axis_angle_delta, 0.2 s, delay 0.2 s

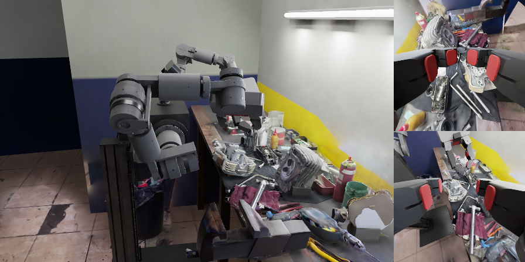R 375 -161 319, 31 76 -58, 92 -38 0, 106. L 501 42 215, 11 -74 -67, -99 0 -16, 3. Base. Head 0 45. Camera 23 -1324 724, 14 93 -34, 99 -15 0

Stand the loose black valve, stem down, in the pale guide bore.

right position: 0.0 0.0 0.0; rotation: -0.93 -0.19 0.30 0.1
left position: -1.9 0.0 -2.2; rotation: -0.29 0.73 0.61 37.0; gripper: 0.0
base: 0.0 0.0 0.0
